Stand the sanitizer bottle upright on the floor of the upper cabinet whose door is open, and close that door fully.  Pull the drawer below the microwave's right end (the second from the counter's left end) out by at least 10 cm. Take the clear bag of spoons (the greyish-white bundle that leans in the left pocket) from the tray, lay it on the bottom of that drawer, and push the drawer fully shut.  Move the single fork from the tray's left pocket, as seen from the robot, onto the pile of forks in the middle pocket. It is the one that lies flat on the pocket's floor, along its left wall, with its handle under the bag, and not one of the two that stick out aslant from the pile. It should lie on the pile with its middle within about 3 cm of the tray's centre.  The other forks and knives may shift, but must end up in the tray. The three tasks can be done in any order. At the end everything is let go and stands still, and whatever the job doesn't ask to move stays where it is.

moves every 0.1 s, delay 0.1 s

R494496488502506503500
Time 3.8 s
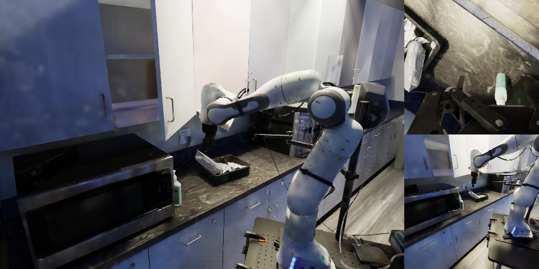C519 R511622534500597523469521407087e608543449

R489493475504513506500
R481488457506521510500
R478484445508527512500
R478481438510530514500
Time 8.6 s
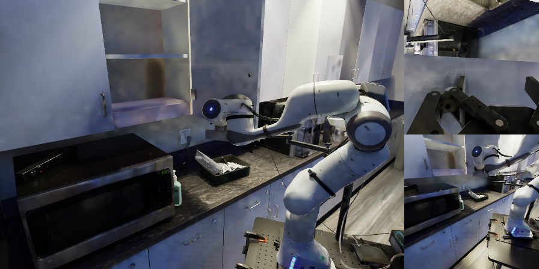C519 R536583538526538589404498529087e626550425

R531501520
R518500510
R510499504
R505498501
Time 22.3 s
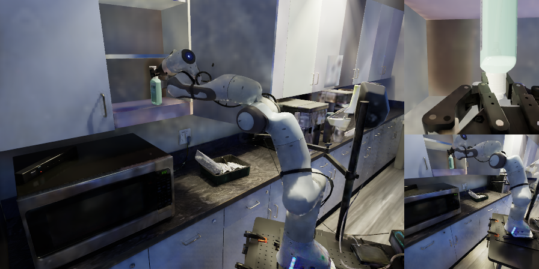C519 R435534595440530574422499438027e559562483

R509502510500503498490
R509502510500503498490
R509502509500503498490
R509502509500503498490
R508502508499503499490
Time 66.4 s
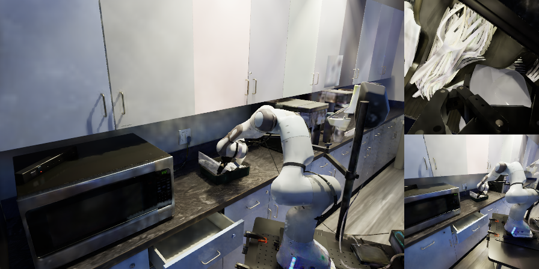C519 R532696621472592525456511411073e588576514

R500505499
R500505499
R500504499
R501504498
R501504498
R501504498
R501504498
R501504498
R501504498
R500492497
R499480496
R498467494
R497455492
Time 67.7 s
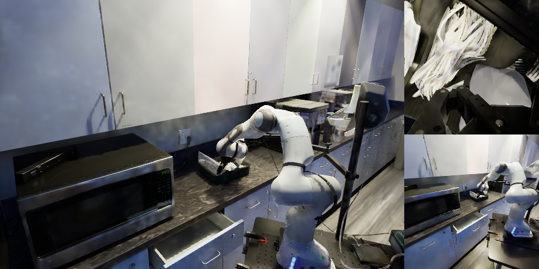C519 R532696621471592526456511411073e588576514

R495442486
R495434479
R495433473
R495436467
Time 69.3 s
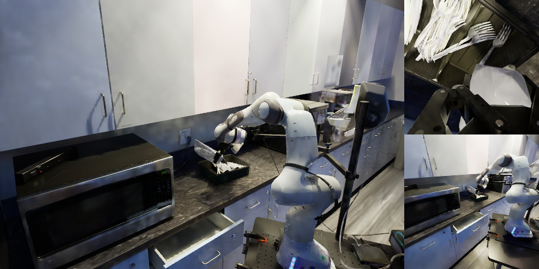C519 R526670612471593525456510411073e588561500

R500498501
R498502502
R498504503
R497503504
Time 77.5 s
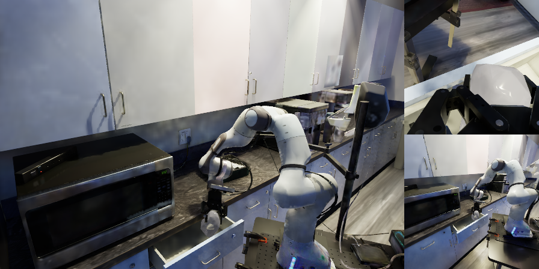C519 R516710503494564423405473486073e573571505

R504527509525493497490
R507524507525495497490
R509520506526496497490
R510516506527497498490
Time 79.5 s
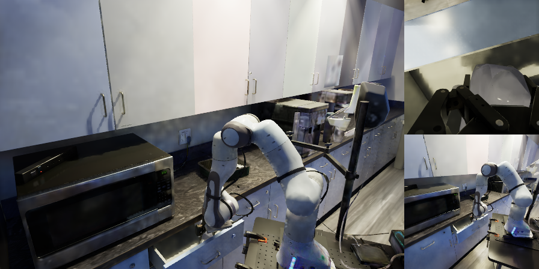C519 R509740515489599513409495459073e542577484

R505503504506492501490
R505500504504493500490
R505499503503494499514
R505499502503495499514
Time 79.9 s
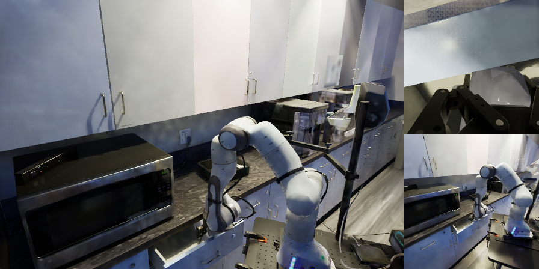C519 R508741516486598516411495456073e540580485

R506499502503495499514
R506499502503495499509
R506500500502496498500
R505500499501497499500
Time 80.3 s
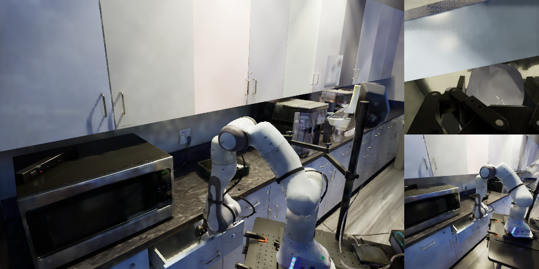C519 R508741516486597517411495454087e540580484

R503499498
R502499499
hold
hold
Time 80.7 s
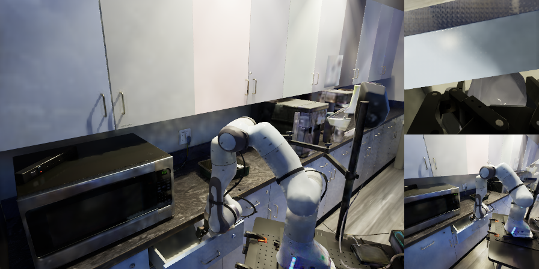C519 R510741516486597518413497451087e539580484

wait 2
R499483497
R499466495
R500447489499499498495
R501433483499497495495
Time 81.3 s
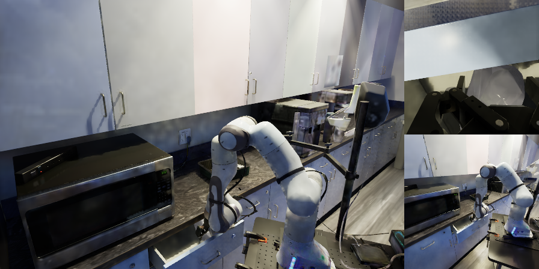C519 R509739516485597519413496451087e541577481

R504425475498495492488
R504422466497494490492
R510432450496491487483
R517443437495489486490
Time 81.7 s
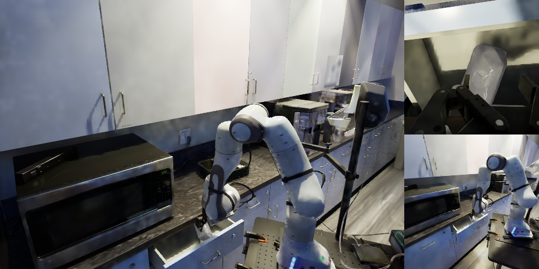C519 R509721513492598519416504446073e549562466

R525462423494488484483e553463444
R532478415494487482492e549472459
R536491413495488482485
R535499416495488483492
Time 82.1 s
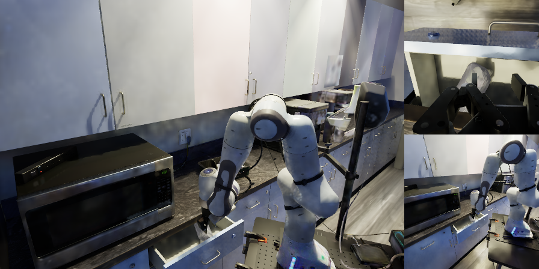C519 R514710494506599516427515434054e560553448

R527519435496492487476
R518536453497494490481
R508553474499498493484
R501567491500499496491
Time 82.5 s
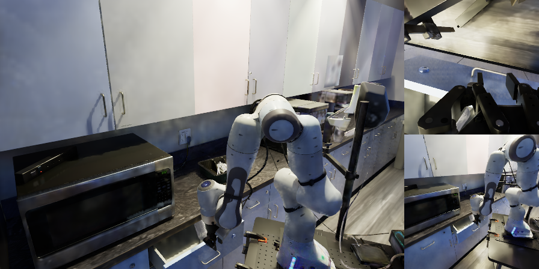C519 R522715472516598512436520426035e561553441

R494575503502500497500
R491579507
R483565513502503500500
R476550517503504503500
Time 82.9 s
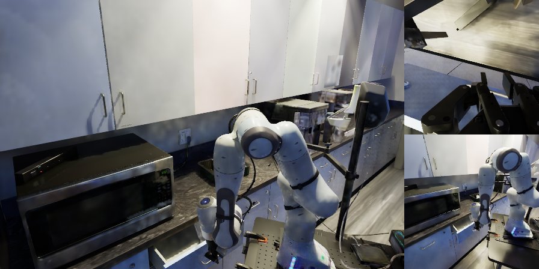C519 R523732471519597514438523425030e544565439

R467532526504506507500
R461518532506508510500
R455510539508510513500
R447506548510511516500
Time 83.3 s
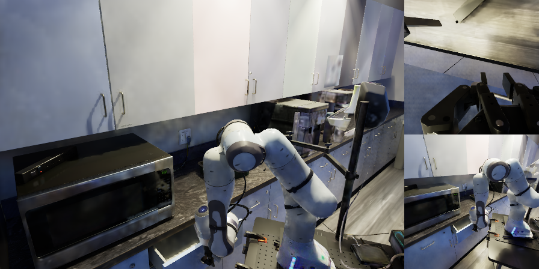C519 R518741478515597518434524429030e534575440

R442505555511512518500
R440505559512513519500
R442505556512512518500
R446504553511511516500
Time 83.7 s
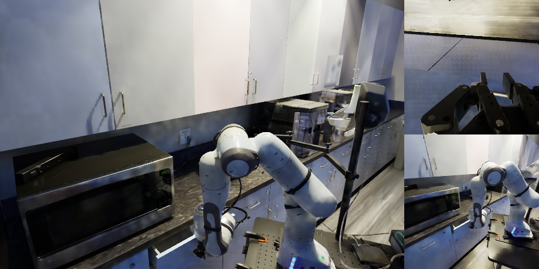C519 R508742489505597525425521437030e531580441

R455504543508508511500
R463504534505506508500
R470503526503504505500
R475503521501504504500
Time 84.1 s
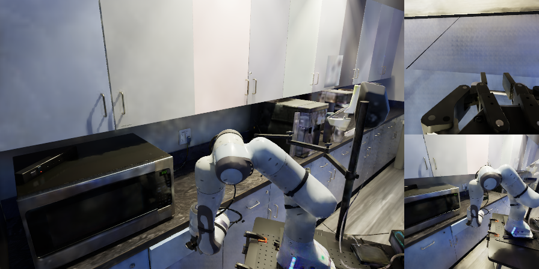C519 R497742502496594534419517444030e527586442

R481503515500503503500
R485503510500503502500
R488503507
R490503505
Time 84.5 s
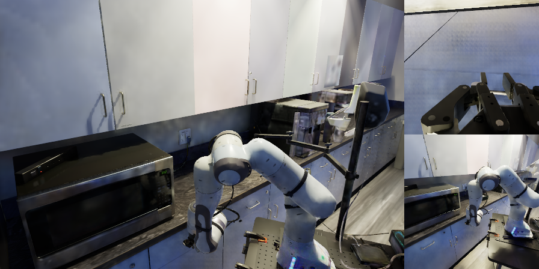C519 R494742505495593535418517445030e526588443

R490503505
R490503505
R491502505
R492502504
R494501503
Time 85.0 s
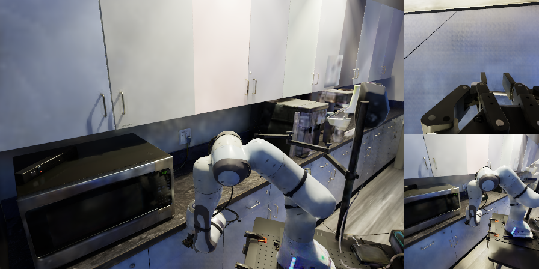C519 R493743506495593535418516445030e526588443

R496501502
R496500503
R496500503
R496500503
R496500503
R496500503
R496500503
R496500503
R496500503
R496500503
R504487495499499501500
R512475487498497500500
R521453485494496499500
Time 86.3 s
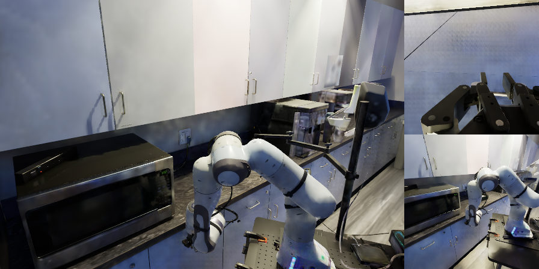C519 R492743506495594535418516445030e527587444

R530433484490494497500
R537414491485495496500
R541402498481496496500
R546400501477496496500
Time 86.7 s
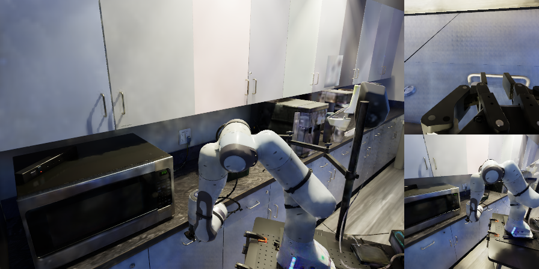C519 R496729508496595530419515443030e535574447

R549403500475496496500
R549412508476496498500
R546422515478496501500
R542439529481496504500
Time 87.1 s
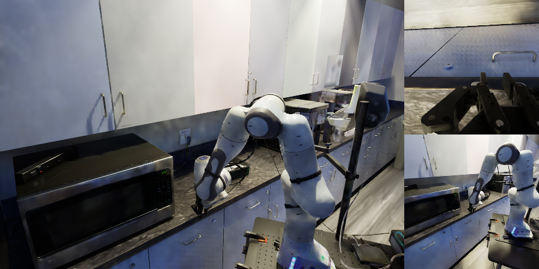C519 R506701517500599512419507441030e561553457

R538453541485497505500
R531466553488497506500
R525475560491498506500
R520481565492498506500
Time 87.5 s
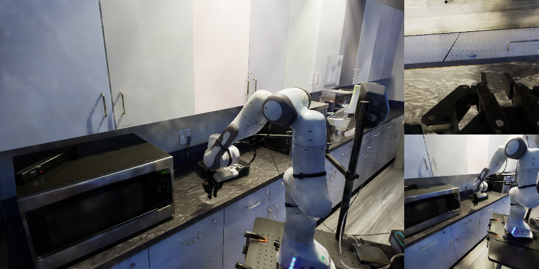C519 R517686535493600499419494442030e578547465

R518485569493499506500
R517488574494499505500
R517491577494499504500
R516492578494499504500
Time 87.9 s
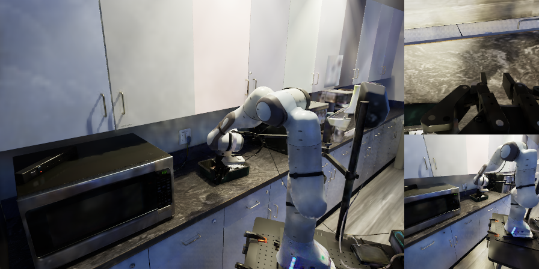C519 R525677558483598494419482444030e576549471

R515493579494499504500e465533546
R513494579494499504500e470537553
R512495579493499504500
R507502578493499505500
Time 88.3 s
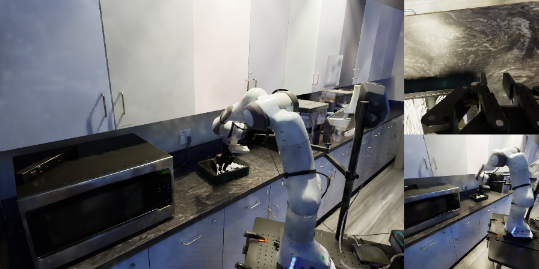C519 R532671583476597491419475447030e569556482

R502509578493499505500
R489530565494498504500
R478548553495498502500
R469560533496497500500
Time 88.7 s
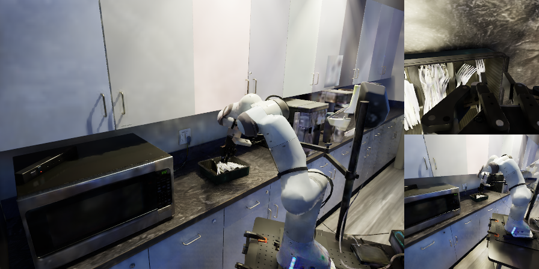C519 R536669605469594488420467450030e565569499

R465563518496497499500
R469552507497498499500
R476538503
R485522502
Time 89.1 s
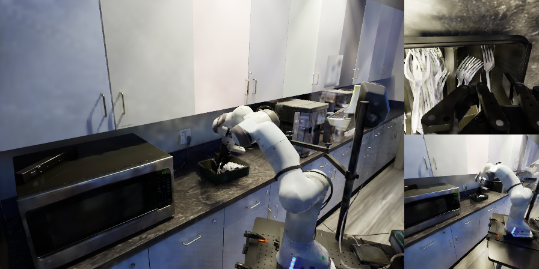C519 R529685612470594485421466448030e561582508

R491511502
R494506501
R495505499
R495506497
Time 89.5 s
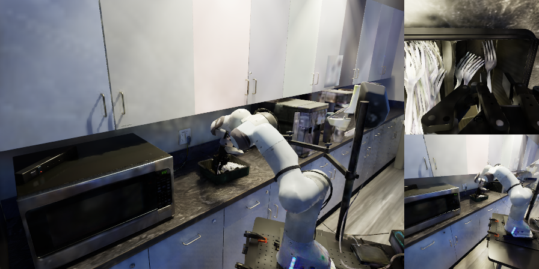C519 R527687613470594485422467447030e560586510

R495507495
R496507495
R498506497
R499503499
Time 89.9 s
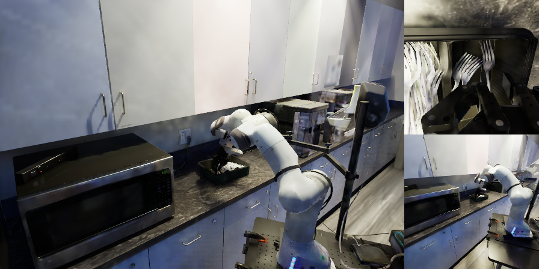C519 R526688612469594484421466449030e560586510

R501501500
hold
hold
hold
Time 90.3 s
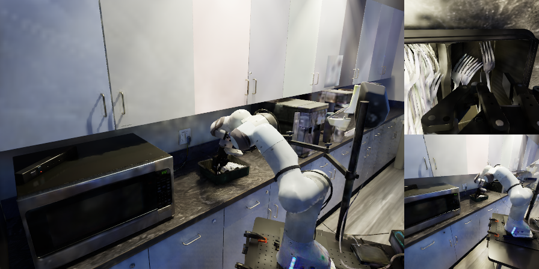C519 R526689612469594484421466449030e560587510

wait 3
R497508497501499498500
R494517496502499496500
R492526494502499496500
R492532492502499496500
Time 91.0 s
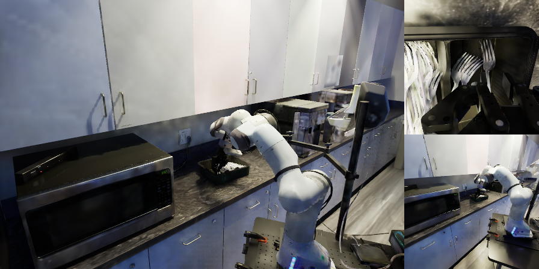C519 R524691613470594485421467449030e560587510

R494530492501499496500
R496525494501500497500
R498518496
R499513497
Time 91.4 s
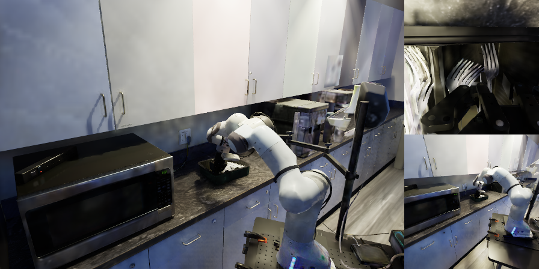C519 R522699611473595486420469448030e557590511

R499511496
R498510496
R498508496
R499506497
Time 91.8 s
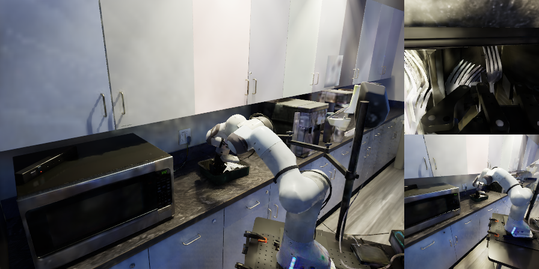C519 R522701611473595486420470448030e557591511

R500504497
R500503497
R500503497
R500503497
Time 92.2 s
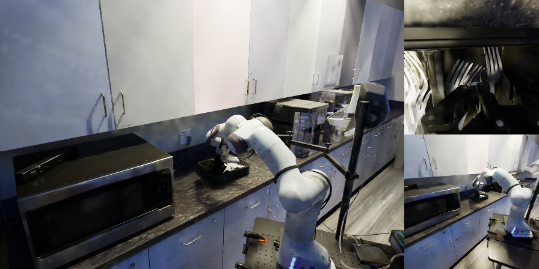C519 R522702611473595486420470448030e556592511

R500503497500500500469
R500503497500500500469
R500503497500499499472
R501503497500499499477
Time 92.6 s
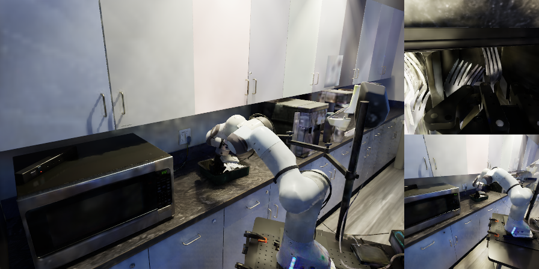C519 R521702611473595487420470448022e556592511

R501503497500499499477
R501503498500499500477
R501503498
R501503498
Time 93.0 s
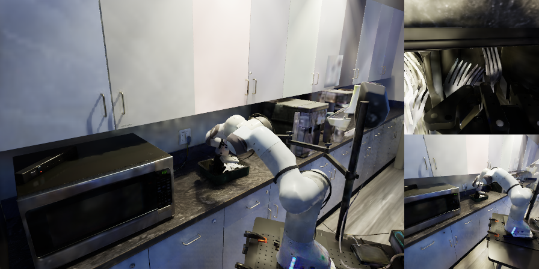C519 R521702611473595487420470448022e556591510

R501503498
R501503498
R501503498
R501503498
R501503498
R501503498
R501503498
R504491499
R508480501
R512463504
R517445506
R524433512499500500490
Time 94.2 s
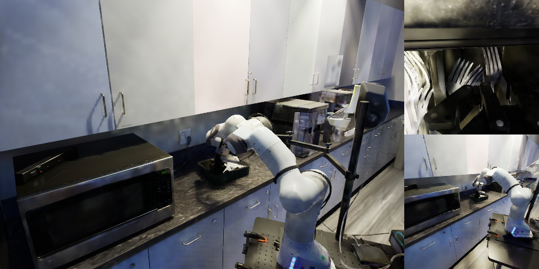C519 R522700612473596488420471448022e556590510

R531427517499501499490
R541443527500505497490
R548462537501508496490
R549486539500508496490
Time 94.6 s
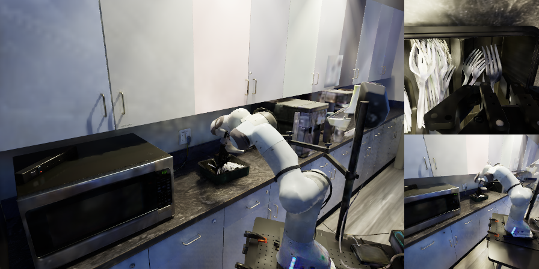C519 R531685617474596490418472449022e560586510

R546503539500507496490
R534516531499505496490
R521523524499503496490
R507520517
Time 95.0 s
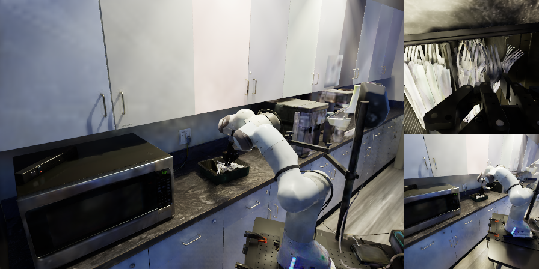C519 R545686624476597492414475455022e564588514

R499514514
R496504513
R497496513
R499492513501501501517
